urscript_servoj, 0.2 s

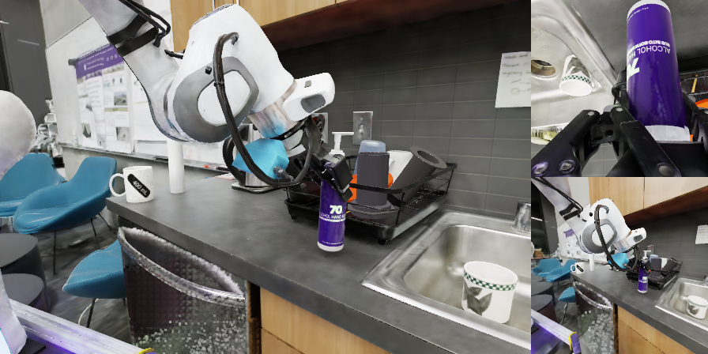R joints 39 -15 -101 -147 -28 187 3, 347 -472 122, 48 -40 -78, 66 75 3, 48. Camera -184 -555 256, 91 37 -19, 38 -93 -2
servoj([0.6739, -0.2635, -1.7585, -2.5666, -0.4866, 3.2564, 0.0541])
rq_move(118)

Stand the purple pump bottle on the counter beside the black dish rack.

servoj([0.8377, -0.2544, -1.9125, -2.5376, -0.4578, 3.2898, 0.0223])
rq_move(233)
